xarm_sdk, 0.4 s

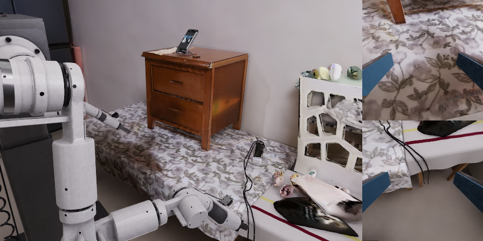R 509 -431 93, 73 -2 -69, 0 -100 2, 94. L 527 416 114, 75 2 -66, 3 -100 0, 94. Base. Head 0 41. Camera -77 -892 778, 56 72 -40, 79 -61 0
right.set_servo_cartesian([509.3, -431.4, 92.9, 178.3, -46.5, 1.1])
right.set_gripper_position(850)
left.set_servo_cartesian([527.0, 415.9, 113.8, 179.8, -48.9, 1.6])
left.set_gripper_position(850)
base.move(0.0, 0.0, 0.0)
head.move(0.0, 41.1)

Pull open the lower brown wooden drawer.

left.set_servo_cartesian([526.9, 415.8, 113.7, 179.9, -48.9, 1.5])
base.move(17.0, -9.1, -0.8)
